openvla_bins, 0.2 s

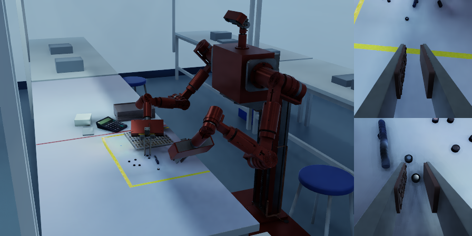R -144 170 1931, 3 90 -42, -100 2 -5, 19. L 10 173 1631, -34 45 83, 88 -16 45, 15. Camera 839, 0 -94 -34

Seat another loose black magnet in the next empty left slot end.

128 128 128 128 128 128 43 128 128 128 128 128 128 40
